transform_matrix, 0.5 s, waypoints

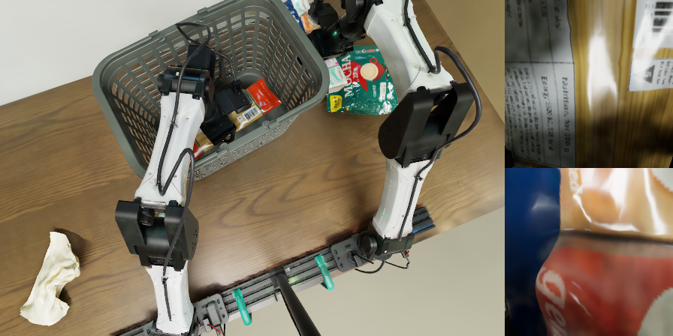R 502 -284 142, 26 27 -93, 4 -96 -27, 59. L 421 1 107, 3 -19 -98, -98 -20 1, 76. Camera 157 25 776, 19 -9 -98, -36 -93 1
right matrix: 0.964 0.043 0.261 0.502 -0.032 -0.961 0.274 -0.284 0.263 -0.273 -0.926 0.142; gripper: 0.059
left matrix: 0.194 -0.981 0.027 0.421 -0.963 -0.196 -0.186 0.001 0.187 0.010 -0.982 0.107; gripper: 0.076

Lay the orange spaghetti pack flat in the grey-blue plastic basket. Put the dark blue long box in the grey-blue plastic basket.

right gripper: 0.019
left matrix: 0.155 -0.987 -0.041 0.417 -0.984 -0.151 -0.095 -0.005 0.088 0.056 -0.995 0.067; gripper: 0.036
